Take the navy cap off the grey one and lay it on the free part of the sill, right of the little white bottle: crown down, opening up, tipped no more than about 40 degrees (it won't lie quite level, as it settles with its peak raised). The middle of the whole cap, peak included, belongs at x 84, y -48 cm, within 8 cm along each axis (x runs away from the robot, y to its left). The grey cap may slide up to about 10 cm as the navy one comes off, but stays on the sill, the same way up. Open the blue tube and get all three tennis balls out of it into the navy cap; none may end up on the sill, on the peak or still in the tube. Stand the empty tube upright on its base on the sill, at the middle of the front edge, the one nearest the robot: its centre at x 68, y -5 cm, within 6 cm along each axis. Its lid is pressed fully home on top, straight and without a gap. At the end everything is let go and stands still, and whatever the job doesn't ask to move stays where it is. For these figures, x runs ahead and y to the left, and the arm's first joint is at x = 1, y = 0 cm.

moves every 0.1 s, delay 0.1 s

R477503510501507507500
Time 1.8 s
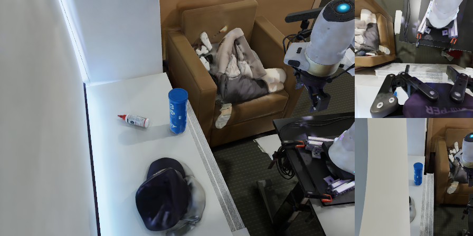C549 R599657404517596520525515404087e704578405

R453505519501514513500
R440508526501517515500
R442508524501517514500
R443506522502517515500
R445506523502516515500
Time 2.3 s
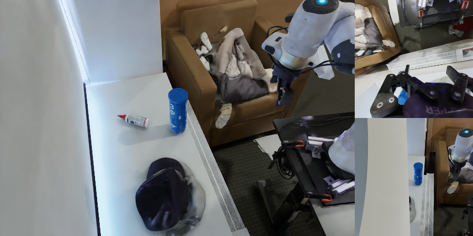C549 R575660414500598519495519402087e693573401

R444508524502516515500
R444509524501516515500
R444510523502515514500
R444511523502515513500
R443512523502514513500
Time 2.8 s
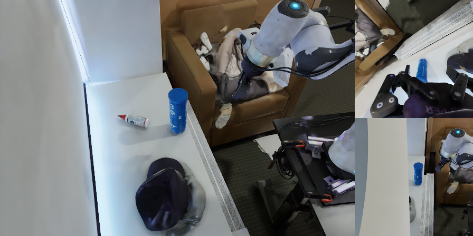C549 R546665426480595525462516409087e674570400

R444513524501514513500
R445514524502514512500
R444514522502514512500
R446512522502513512500
R449512522502512511500
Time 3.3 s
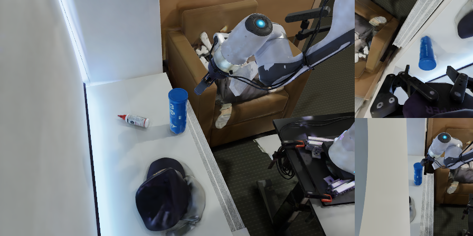C549 R518672437467588533437506422087e649571404

R464508516501509508500
R476504510501505505500
R492500504501502503500
R498499502
hold
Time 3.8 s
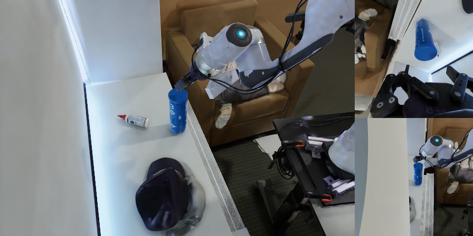C549 R505675443462584539429500430087e636575408

hold
hold
hold
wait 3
R494512504
R489525508
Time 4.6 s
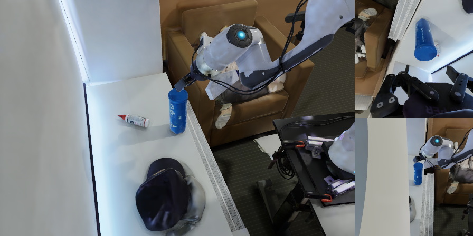C549 R505676443462584539429500430087e635576408

R484534511
R484531511
R488521508
R491517506
R494513505
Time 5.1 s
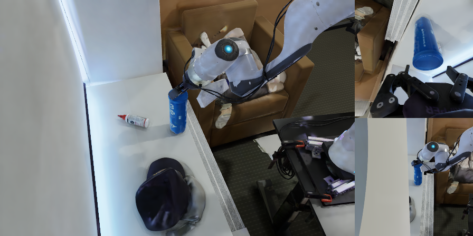C549 R499690448462584539429500430087e625582411

R494512506
R496507504
R497505502
hold
hold
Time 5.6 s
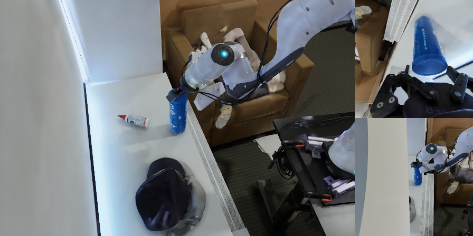C549 R497695450462584539429500430087e621584412

hold
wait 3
R499500500500500500460
R499500500500500500460
R500500500500500499460
R501500500500500499460
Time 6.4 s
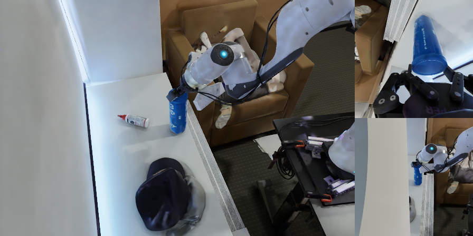C549 R497695450462584539429500430077e621584412

R501489498499499500460
R502478496499499500460
R507478482500497500490
R514488467500495499490
R517499454500494500490
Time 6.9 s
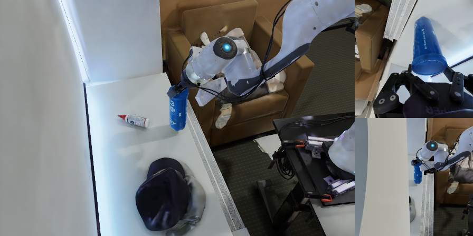C549 R498688445461584537431500428077e625582410

R517498456500494500490
R517496457500493501490
R517498456500493500490
R514504466500495500490
R510509476500497500490
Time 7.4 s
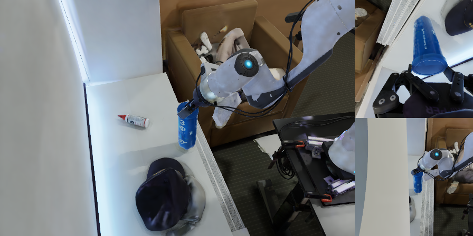C549 R506689422457584532440500420077e632577405

R504512491
R500512498
R498508502
R498504500
hold
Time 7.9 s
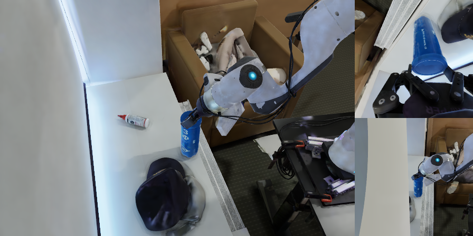C549 R508695418456584531442500419077e631578404

hold
hold
hold
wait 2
R500502501
R500504501
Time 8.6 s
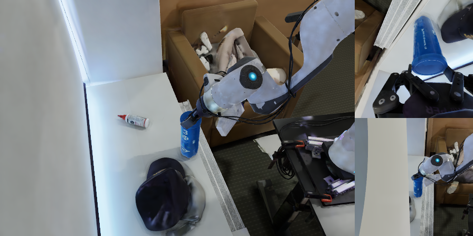C549 R508695418456584531442500419077e631578404

R500505500497499503490
R500505499493500505490
R501504500490500506490
R502503500490500505490
R503501498491499505490
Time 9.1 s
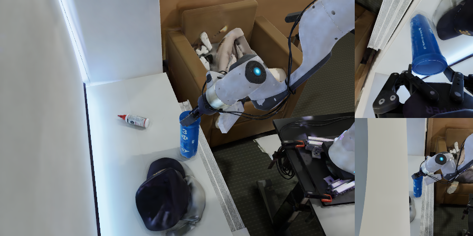C549 R507694418449583524442488419077e631578406

R503498498491500505490
R503492499495500503490
R503486501
R501479499504500497490
R503479499507500494490
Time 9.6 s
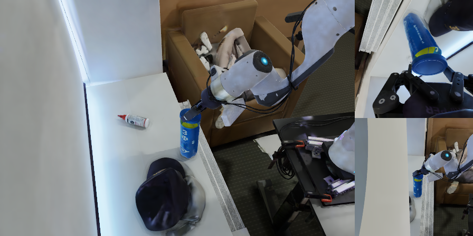C549 R507688418445581517444479420077e634576407

R502484499507501493490
R501489500506501495490
R500497501503500497490
hold
R501502500
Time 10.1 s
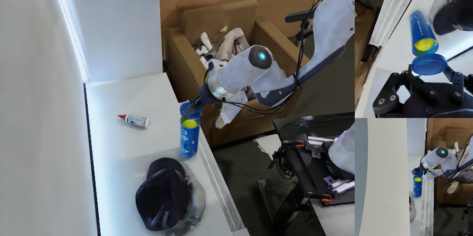C549 R507682418450583524442489419077e639574405

R501502500
R501502499
hold
hold
hold
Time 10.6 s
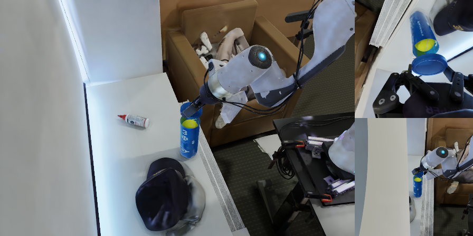C549 R507683418451584524443489419077e638575405

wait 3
R492503522502495499490
R483506544503490498490
R477509559503488498490
R477510553503487498490
R481514541503489498490
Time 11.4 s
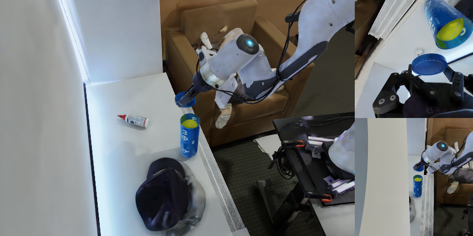C549 R502686436450584521454495411077e632578411

R482519539503491499490
R485532533502493499490
R487537527501494500490
R490545520501496500490
R492552515
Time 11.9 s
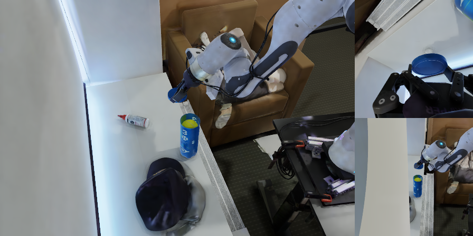C549 R495700454449584517467499406077e620588423

R493559511
R492559510
R494557511
R494555510
R495544508
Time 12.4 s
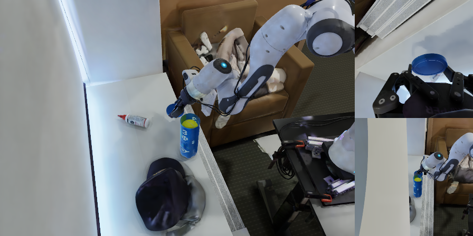C549 R493731459449584517468499405077e605606427

R495533505
R497519502
R498513501
R498507500
R499504501
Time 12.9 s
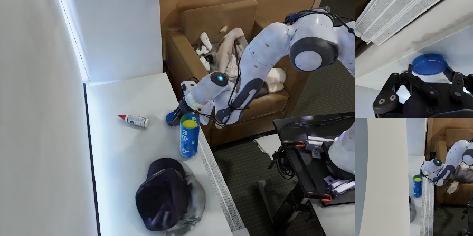C549 R492745461449584517468499405077e598617427

R499502500501500500514
R499501500501500500511
R499501500500500500511
R500501500500500499510
hold
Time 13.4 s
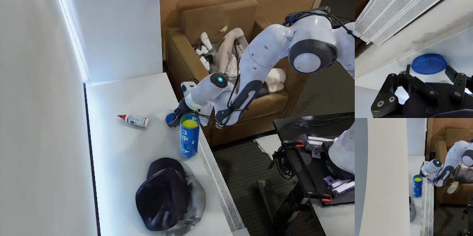C549 R492745461448584517467499405086e597618427

hold
hold
hold
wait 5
R502473499
R504447499
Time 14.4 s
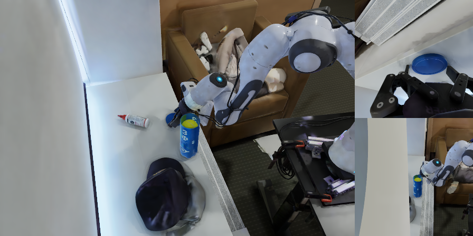C549 R491744461449584517468500405088e599616427

R506429494
R507434490
R503443479501498500500
R501442474
R500440466502499499500
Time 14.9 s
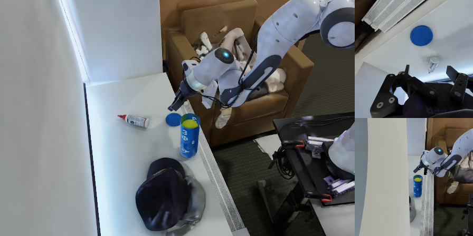C549 R492712456448584518469501405088e612595423

R499440462502499498500
R498446458504499499500
R500453456505498499500
R502463452507497499500
R504469450509497498500
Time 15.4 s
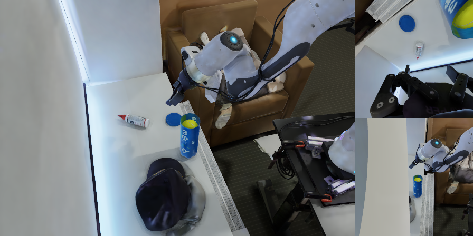C549 R491683435449583522472509404088e626581410

R505479444512496498500
R506486439513495498500
R507495435515494498500
R508499434517493498500
R508504432518493498500
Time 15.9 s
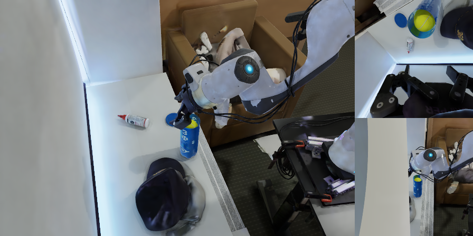C549 R494674404449578536483532407088e632577399

R508506432519492497500
R508512434520492497500
R508515434521492497500
R510521435522491497500
R509524435523490497500
